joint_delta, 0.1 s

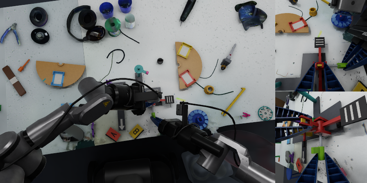R joints 4 -60 46 -111 -31 8 -29, 255 -129 38, 49 60 -63, -2 -72 -69, 15. L joints -48 22 -57 -79 -104 -48 -42, 331 -125 74, -2 -70 -72, -100 3 0, 18. Camera 241 -57 859, 17 -2 -99, -11 -99 0

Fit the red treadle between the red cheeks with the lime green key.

R500500500500500500500485 L500500500500500500500489
